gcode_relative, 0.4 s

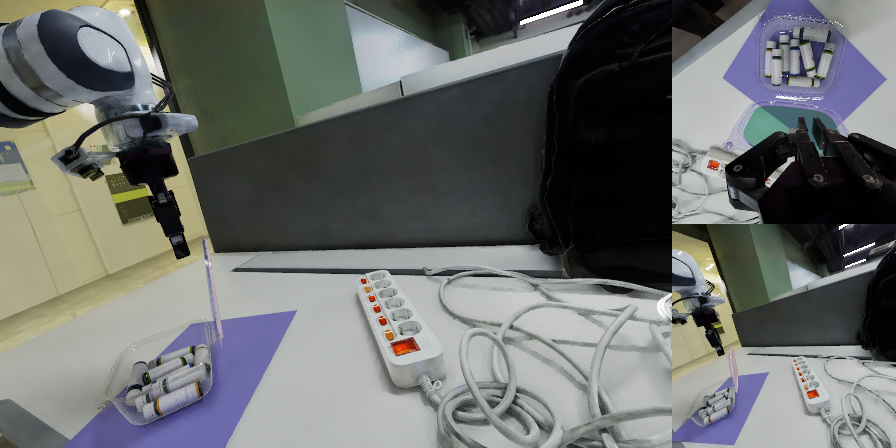R 453 167 216, -1 -4 -100, 53 84 -4, 11. Camera 150 -324 323, 82 52 -23, 48 -85 -22

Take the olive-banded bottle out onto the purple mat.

G91 G1 X-30.6 Y41.0 Z-17.3 A-4.6 B1.2 C6.8 S30.1
